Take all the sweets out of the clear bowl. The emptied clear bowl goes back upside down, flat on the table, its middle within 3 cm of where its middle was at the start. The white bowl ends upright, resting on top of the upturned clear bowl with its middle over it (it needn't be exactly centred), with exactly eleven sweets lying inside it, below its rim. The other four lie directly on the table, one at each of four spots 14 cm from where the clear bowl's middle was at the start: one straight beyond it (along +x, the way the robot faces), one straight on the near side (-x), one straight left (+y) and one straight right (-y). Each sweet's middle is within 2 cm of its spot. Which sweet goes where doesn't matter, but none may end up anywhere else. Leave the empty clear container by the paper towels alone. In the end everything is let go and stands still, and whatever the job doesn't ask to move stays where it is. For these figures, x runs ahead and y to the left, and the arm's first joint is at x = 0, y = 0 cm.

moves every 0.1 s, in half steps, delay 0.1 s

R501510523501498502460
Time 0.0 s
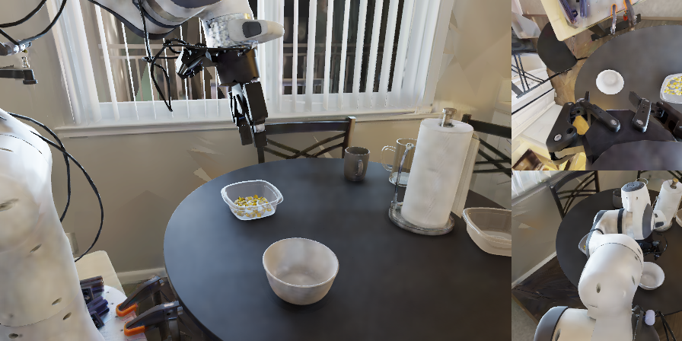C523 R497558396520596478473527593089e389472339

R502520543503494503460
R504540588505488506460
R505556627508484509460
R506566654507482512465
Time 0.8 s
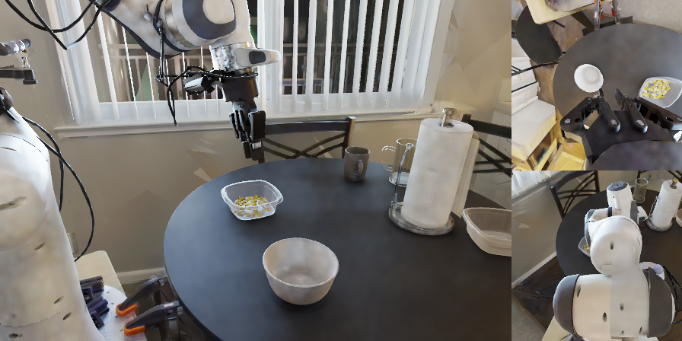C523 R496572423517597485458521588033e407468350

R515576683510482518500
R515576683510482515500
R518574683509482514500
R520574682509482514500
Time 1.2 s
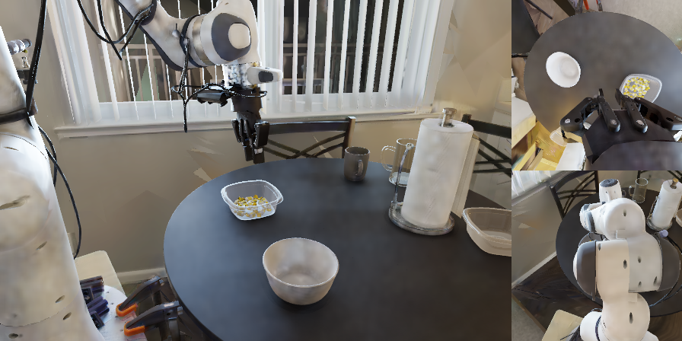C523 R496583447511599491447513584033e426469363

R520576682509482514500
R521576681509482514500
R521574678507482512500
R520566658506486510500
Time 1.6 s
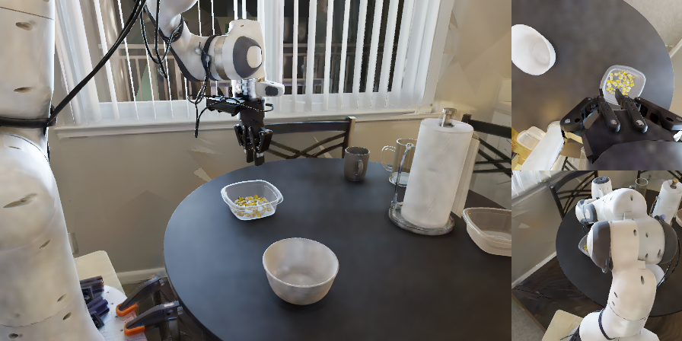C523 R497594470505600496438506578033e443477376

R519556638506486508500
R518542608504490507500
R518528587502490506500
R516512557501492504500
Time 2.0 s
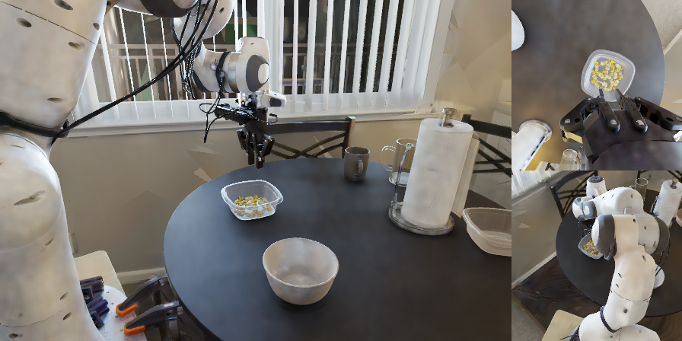C523 R498603488501600500434501575033e454487387

R514502532
R511496517
R506492508
R505492506
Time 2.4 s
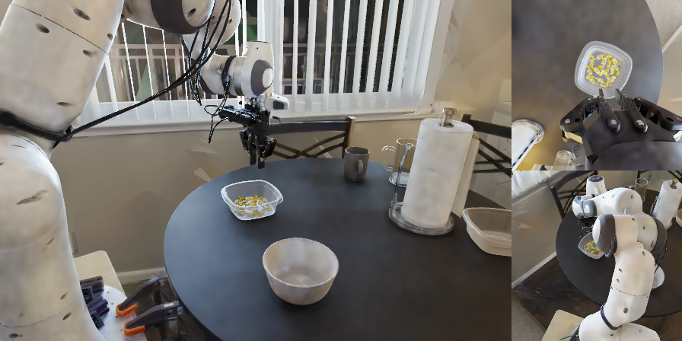C523 R499605493499600501433499574033e457492391

R504492505
R504494505
R503498503
hold
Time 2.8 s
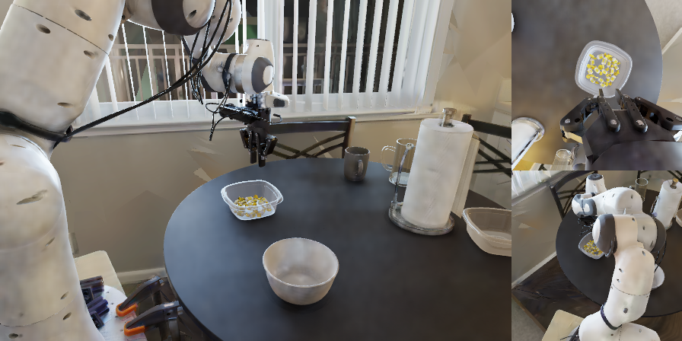C523 R499604494499600500431499573033e457492391

hold
hold
hold
hold
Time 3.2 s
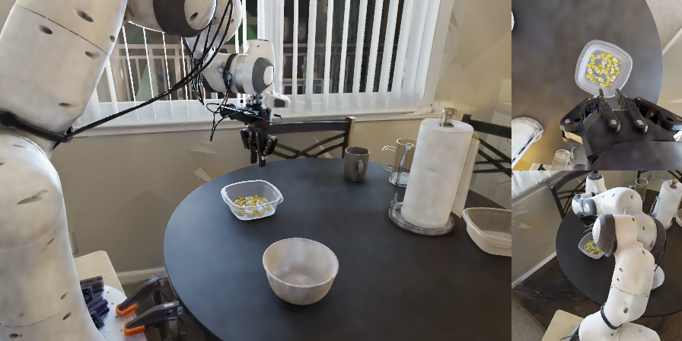C523 R499604494499600500431500573033e457493391

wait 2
R499504496500486500491
R496508493500472503491
R490520485500446506493
R489528478499426511500
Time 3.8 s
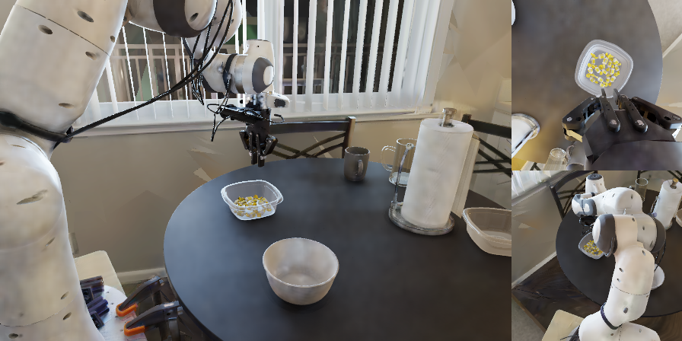C523 R499605494499600500425500566024e458493391

R487538472500410513500
R487542466500402516500
R485542466500398516500
R482542466500396516500
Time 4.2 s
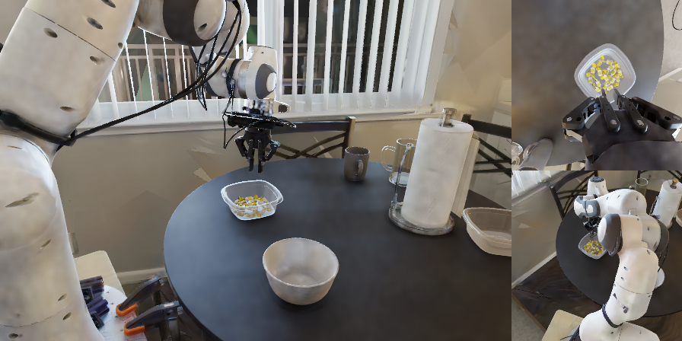C523 R498609491494600497404495527024e461495390

R479540468502396514500
R480540470502396514500
R480538470502398514500
R481538471502398514500
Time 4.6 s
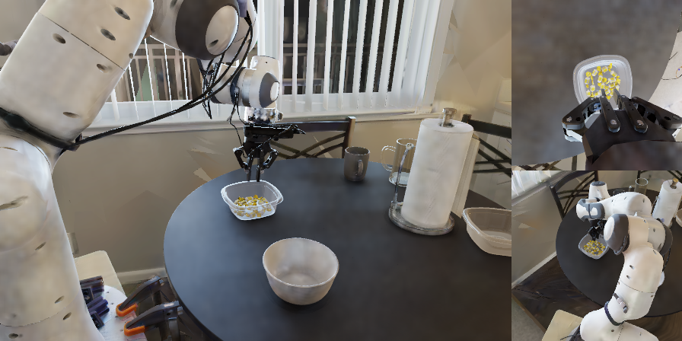C523 R495615487490599491404488474024e466498389

R482532476502410514500
R483528480502422514500
R487520485502440512500
R491516489502454509500
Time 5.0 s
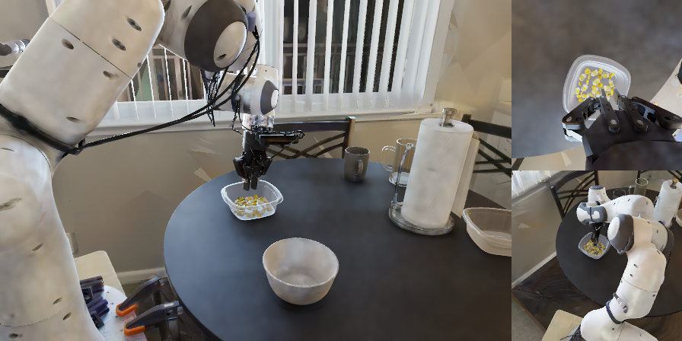C523 R493620483488598486427482434024e469501389

R496508495502472506500
R496502498503486503500
R498500501501494502500
hold
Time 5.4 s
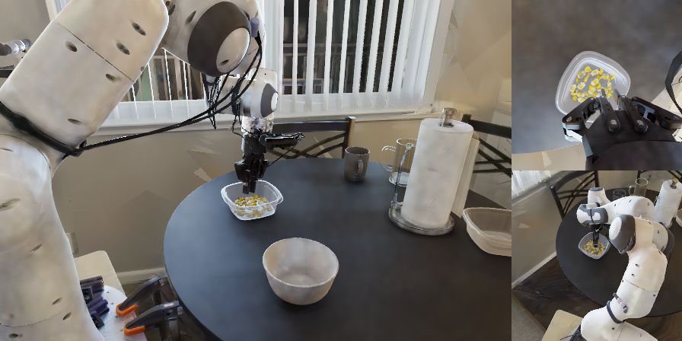C523 R492622482488598484438480424024e470502389

hold
hold
hold
hold
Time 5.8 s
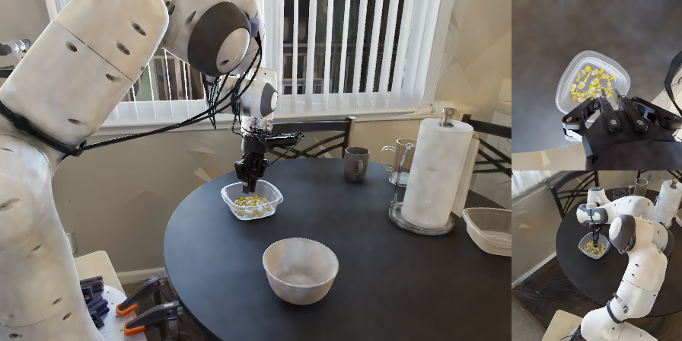C523 R492622482488598484438480424024e470502389

hold
hold
hold
hold
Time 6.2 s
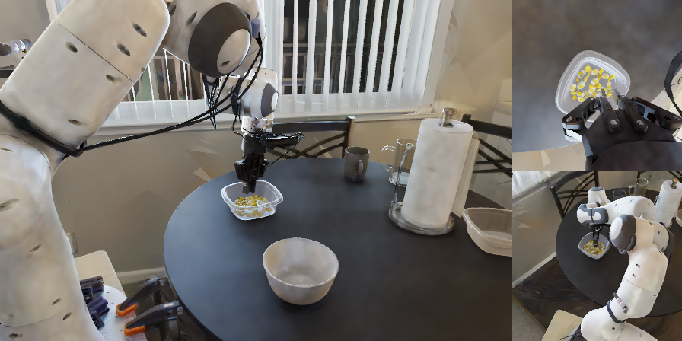C523 R492622482488598484439480424024e471503389

hold
R495522494
R490544488
R486560480
R484570477
R485560476
R488546476
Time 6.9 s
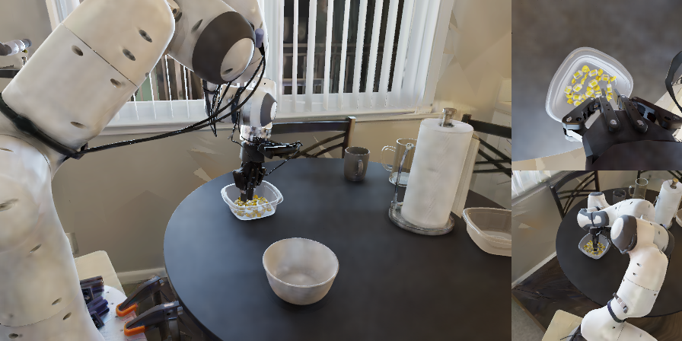C523 R490629480487598483440479423024e472505389

R493526482503504495500
R500512487503506495500
R502504490503506495500
R502502490502506496500
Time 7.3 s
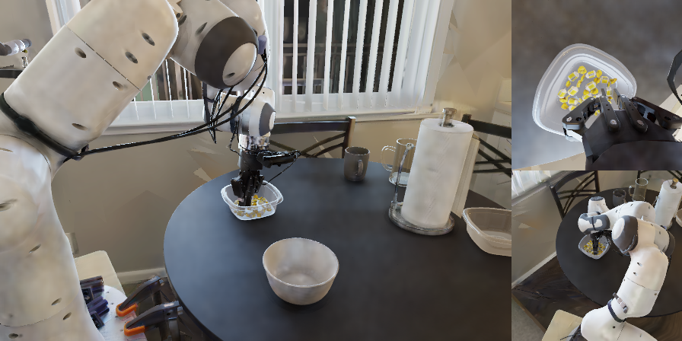C523 R489633478486598484441479422024e473507389

R501502492502506496500
R498502491500504494500
R499500490500504494500
R499498490
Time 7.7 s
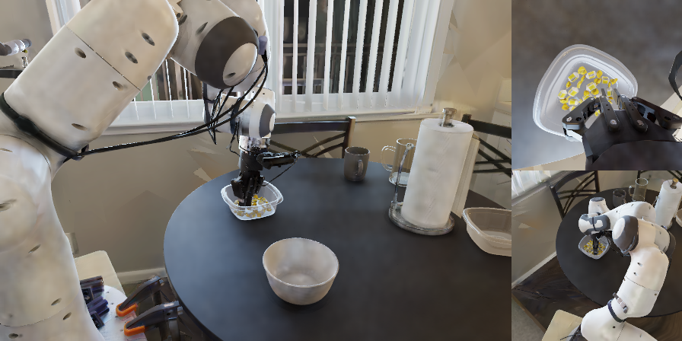C523 R489634478486598485440479423024e473506389

R504494492
R503492495
R502494499
hold
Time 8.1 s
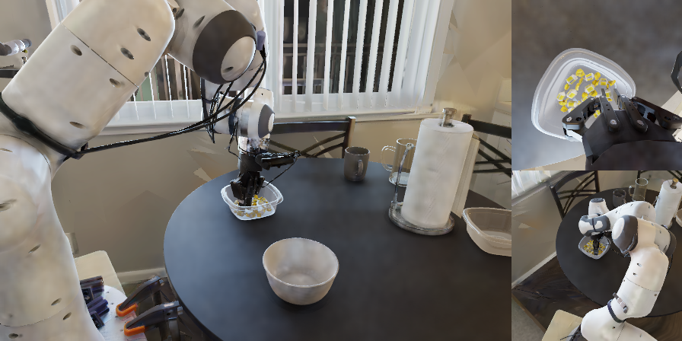C523 R489633477488598485438481424024e473505389

hold
R498504504
R500504503
hold
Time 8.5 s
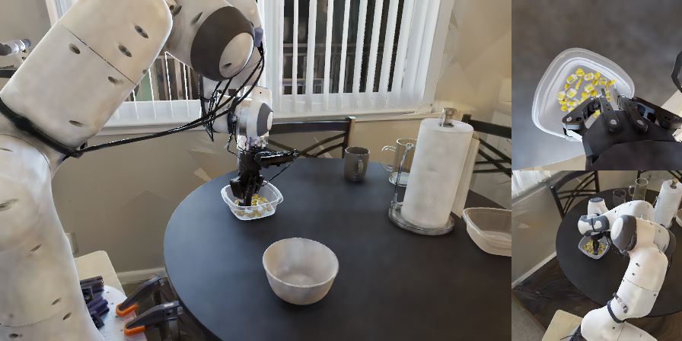C523 R489633477489598485439481423024e472504389

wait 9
R502506506
R505510509
R504514507
R502518506
R498520501
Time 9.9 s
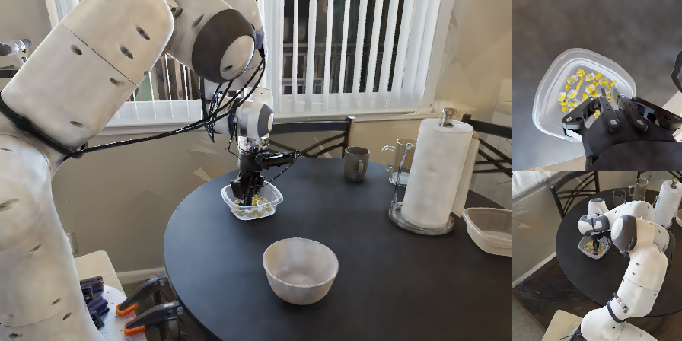C523 R489634477488598485438481424024e472505389

R496520495
R496518493
R498514491
R499510493
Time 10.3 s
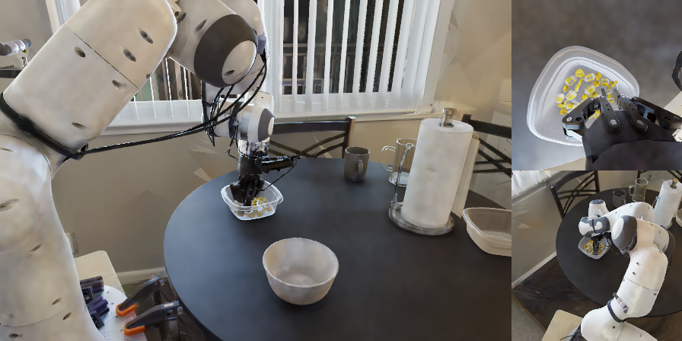C523 R489636477487598485438480424024e473506389

R499506493
R499504493
R499502493
R499502493
R499502493
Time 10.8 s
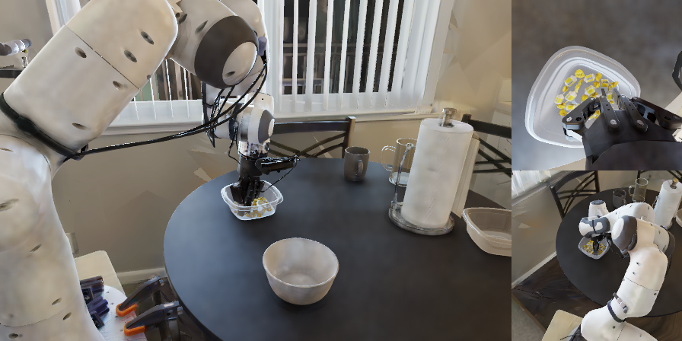C523 R489637477487598485438480424024e473507390

R498502494
R499500496
R500496497
R500496497
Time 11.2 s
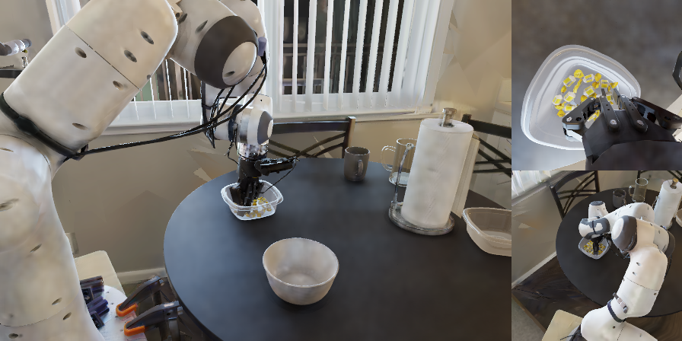C523 R489638477488598485439481423024e473507390

R500496497
R500496497
R500496497
R502496499
R502496499
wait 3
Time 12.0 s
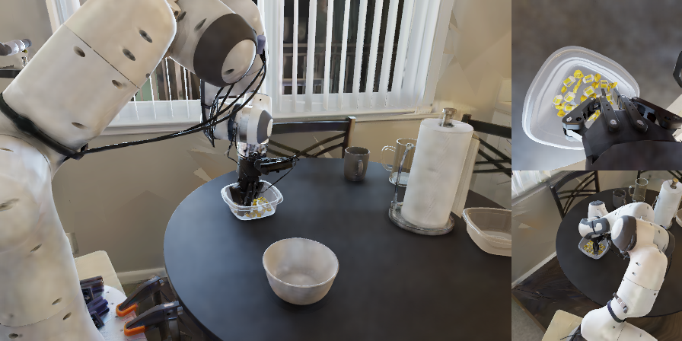C523 R489637476488598485439481423024e473506390

hold
hold
R500500500501500502476
R500500500501500502476
R500498500501500502478
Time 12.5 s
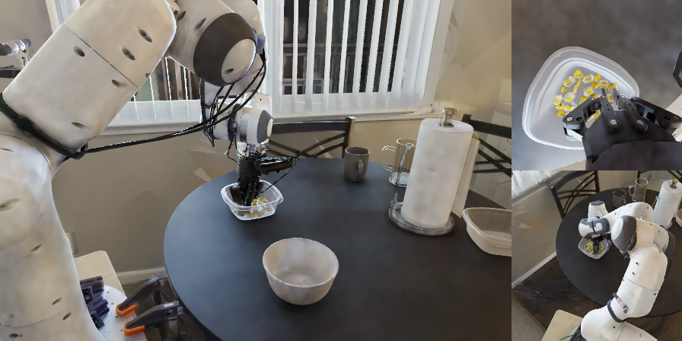C523 R489637476488598485439481423018e473506389

R500498500501500502487
R503478503501500502487
R505456506500500500487
R509412514
R508376519
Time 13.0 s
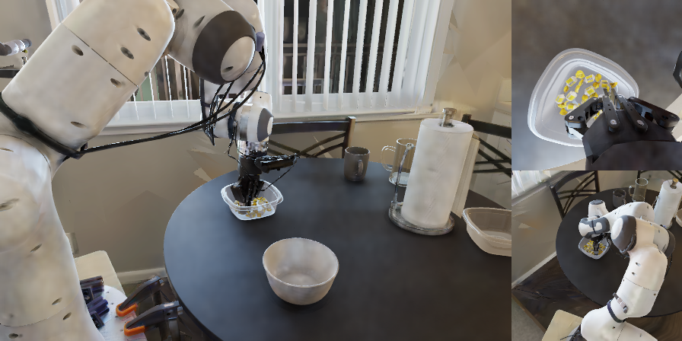C523 R490635477490598486438482424014e472505389

R494368549
R483374577497498505490
R471410593498496507490
R463446599496496508490
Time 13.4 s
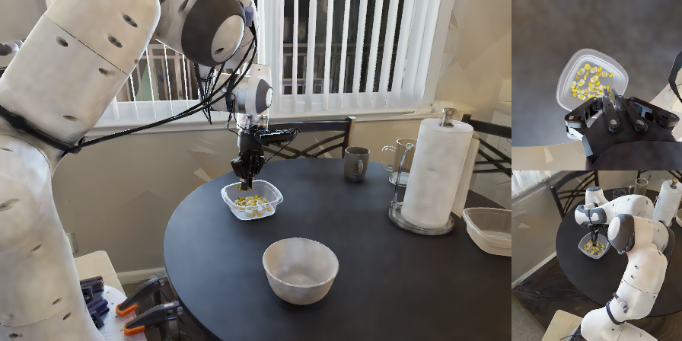C523 R490617484492599486437484424014e467499389

R467476582498498510490
R476494567496500511490
R489508543496504511490
R499514524496504511490
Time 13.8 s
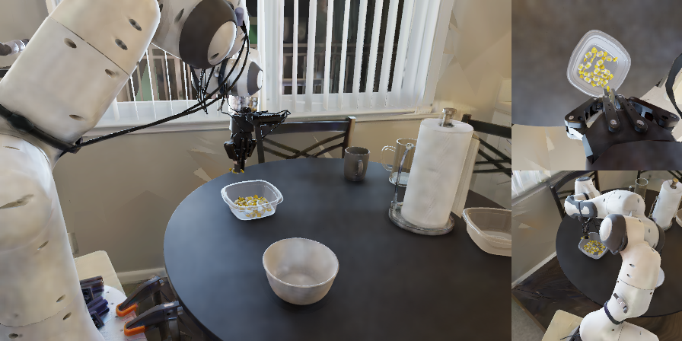C523 R485610495492599486439485422014e464501394

R504514515495504509490
R505512509496504508490
R502508509496502508490
R499508508496502508490
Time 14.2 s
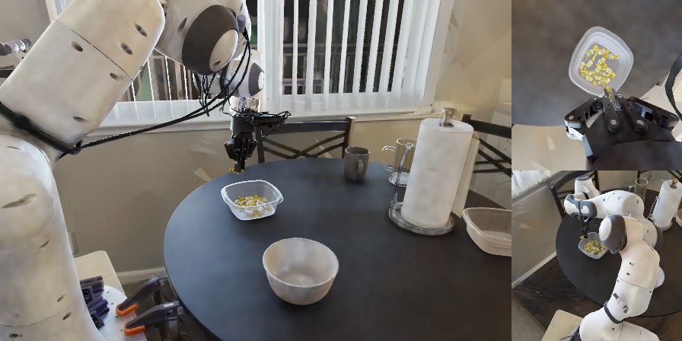C523 R485611496491599486439484423014e465503396

R499506508498502507490
R501502510
R502498509
R502496506
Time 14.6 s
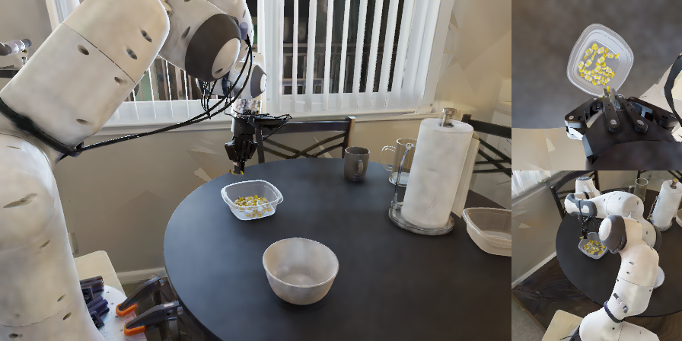C523 R485612497488598485438481424014e466505397

R501494502
R500496500
R499496498
R497498497
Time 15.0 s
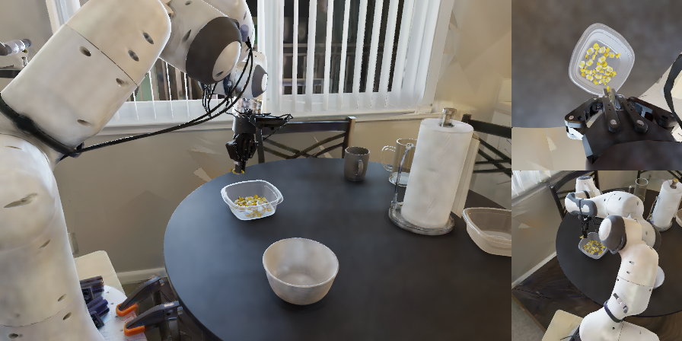C523 R485612498488598485438481424014e466506397

R497498497
R497498497
R499498496
R499498496
R499500496
R500500494
R500500494
R500500494
R500500494
R500500494
R499498496
R500498497
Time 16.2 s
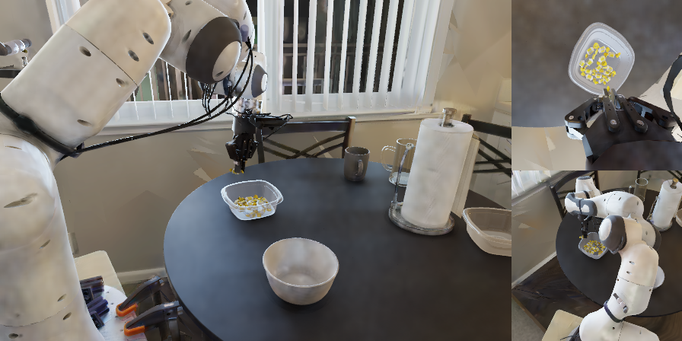C523 R485612498488598485439481424014e466506397

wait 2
R496498511499486498490
R492500525500474500490
R484504550499448498490
R482508575500428497490
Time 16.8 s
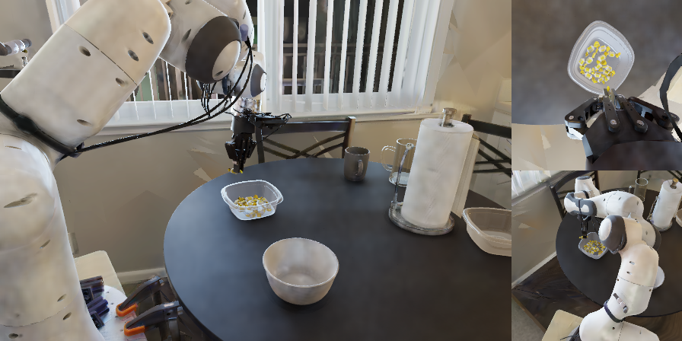C523 R484611498488598484445480419014e465507398

R478516602500412497490
R474524616499404498490
R478542617500402500490
R483556616498402501490
